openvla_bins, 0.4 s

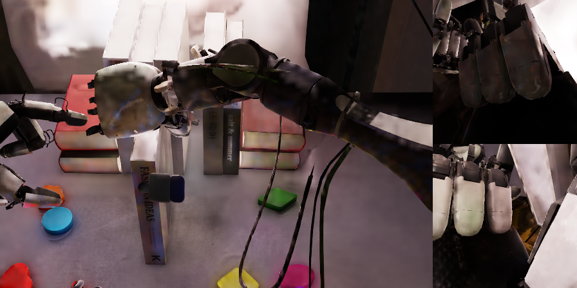R -98 -28 830, -1 57 82, 100 2 -1, 57, tips 37 114 73, 41 32 80, 25 77 8, 41 75 -4, 54 73 -18. L -216 20 825, 97 20 -13, 23 -93 30, 96, tips 30 -133 79, 29 -9 84, 24 -73 13, 39 -71 1, 53 -71 -12. Camera 796, 0 -71 -71

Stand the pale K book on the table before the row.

128 116 115 127 128 128 200 127 132 128 127 124 129 128 128 128 128 128 128 128 128 128 128 128 128 128 128 128 255 128 128 128 128 128 128 128 128 128 128 128 128 128 128 128
